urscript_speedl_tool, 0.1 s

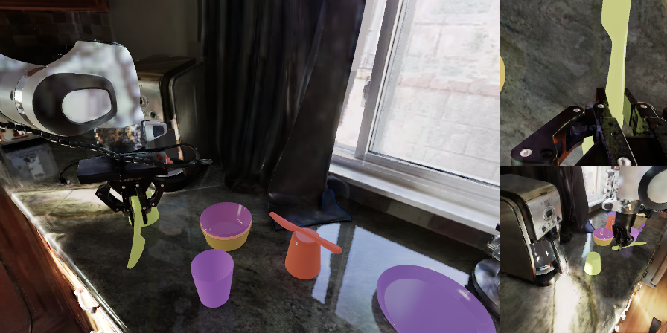R -234 385 477, 1 100 -2, -96 0 -27, 20. Camera 479, 0 47 88, 100 -1 0

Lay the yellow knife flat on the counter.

speedl(in_tool([0.116, 0.040, 0.070, 0.01, -0.03, -0.75]), a=5)
rq_move(255)
